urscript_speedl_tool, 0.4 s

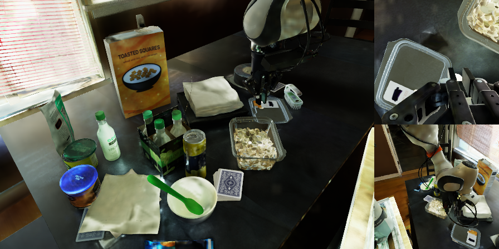R 217 428 680, 6 100 -5, -93 3 -37, 15. Camera 533, -3 60 80, 100 5 0

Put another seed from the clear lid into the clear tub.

speedl(in_tool([0.160, 0.194, -0.001, 0.05, 0.10, -0.53]), a=5)
rq_move(255)
